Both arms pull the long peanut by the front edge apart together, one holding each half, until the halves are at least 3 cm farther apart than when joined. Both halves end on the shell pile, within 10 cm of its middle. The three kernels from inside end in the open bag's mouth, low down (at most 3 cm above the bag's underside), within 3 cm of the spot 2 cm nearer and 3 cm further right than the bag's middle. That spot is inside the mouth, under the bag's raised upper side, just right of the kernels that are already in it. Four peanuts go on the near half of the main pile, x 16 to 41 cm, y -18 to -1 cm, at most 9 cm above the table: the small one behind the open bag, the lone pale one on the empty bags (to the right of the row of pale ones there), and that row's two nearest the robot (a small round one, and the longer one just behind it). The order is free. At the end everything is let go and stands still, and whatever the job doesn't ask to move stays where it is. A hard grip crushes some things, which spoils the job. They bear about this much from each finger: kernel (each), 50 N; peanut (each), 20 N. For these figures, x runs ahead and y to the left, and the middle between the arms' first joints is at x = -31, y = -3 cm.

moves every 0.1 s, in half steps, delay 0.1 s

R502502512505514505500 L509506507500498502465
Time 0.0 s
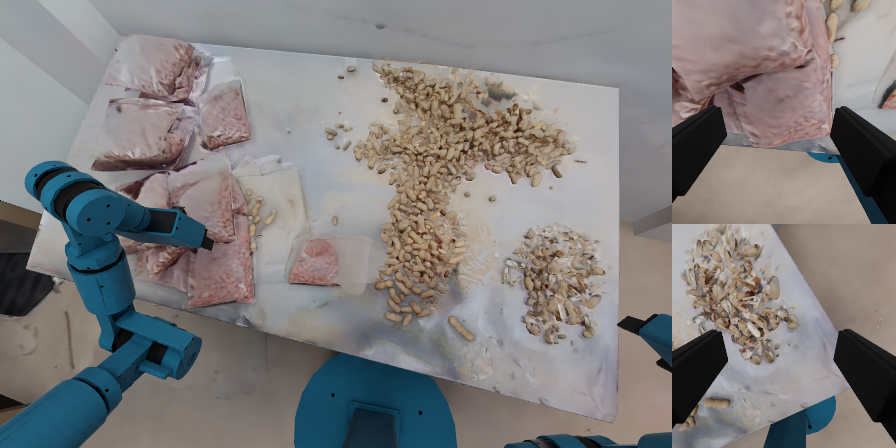C570 R605654244504596529565520426072e572646201 L399654292500600500599500488073e388635245

R504502526512528510500 L522512515501498504465
R503504546519552519500e476502491 L538526527501498508477
R504506564527572528500e466502489 L552536539502496512492
R491512562526576541460 L559538540502496512500
R475514560526578551460 L561540541502496512500
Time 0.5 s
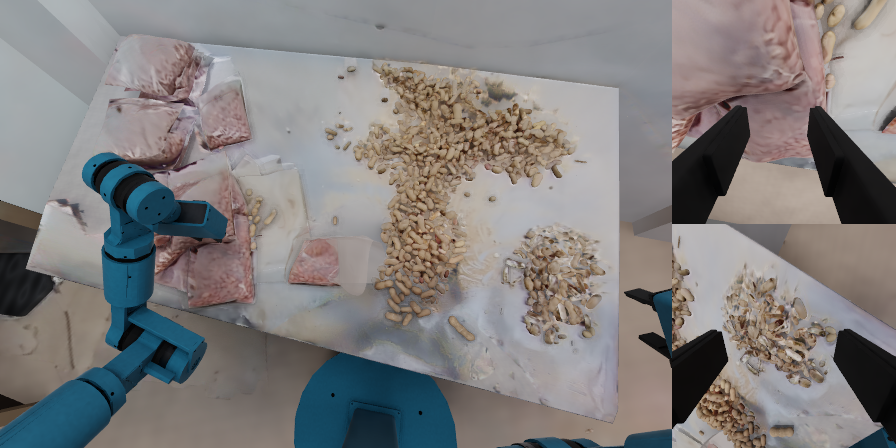C570 R607655256504590544521542412066e566647199 L406661298491600500599509492040e393634246

R460514555523574557473e481516468 L561542541500494514500
R452516546520568564489e499528454 L561540541500496514500
R444518533512564569500 L547542531501498510500
R439518523507562572500 L536542521501498506500
R431518514499558577500e499524450 L522532511
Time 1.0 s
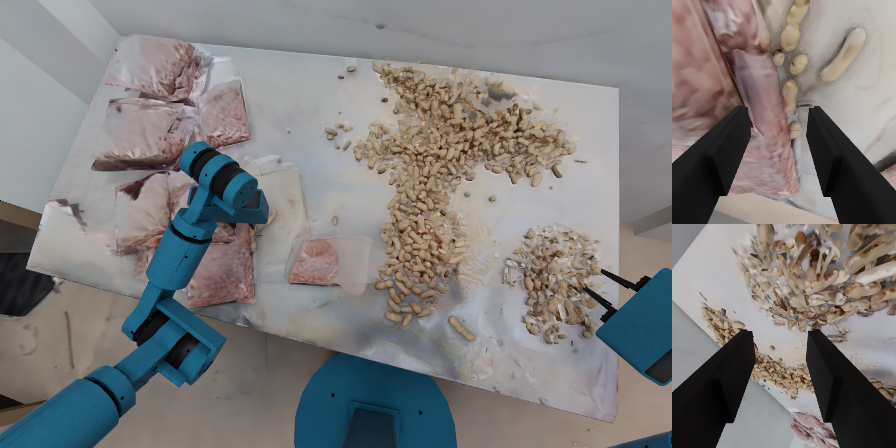C570 R595659269489579561434540436034e559650191 L419674309479598499598521497039e402630249

R428520505496554580500e502526443 L512522502e492502501
R431520496490554578500 L510510500e488502502
R429522488484550579500 L506502501
R431520484480548582500e497520440 L508498501
R432520478476546581500e500520435 L508498501
